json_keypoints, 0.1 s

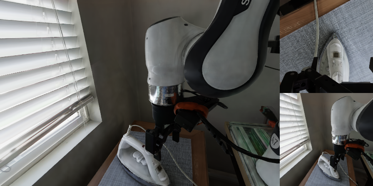R 303 19 180, -1 0 -100, 45 89 0, 88. Camera 256 336 494, 33 -87 -37, -94 -32 -8
{"arm": {"points": [304.3, 19.1, 300.0, 278.9, -29.0, 180.3, 327.1, 67.2, 179.8]}}

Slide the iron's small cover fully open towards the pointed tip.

{"arm": {"points": [306.2, 18.8, 300.1, 281.3, -29.2, 180.2, 329.4, 67.0, 180.0]}}
